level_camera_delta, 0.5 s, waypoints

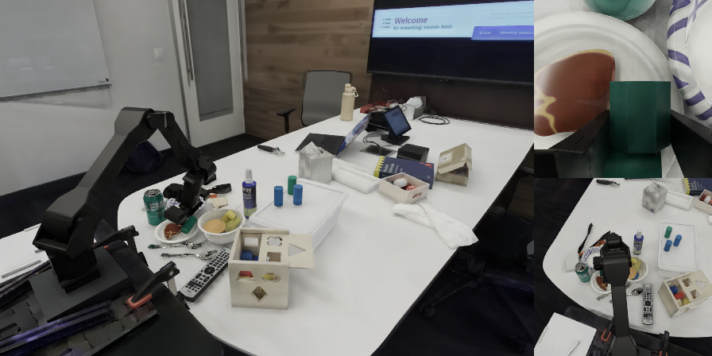R -292 586 886, -32 94 13, 35 -1 94, 34. Camera 617, -1 44 90, 100 1 0

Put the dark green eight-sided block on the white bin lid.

R544370448498538498486
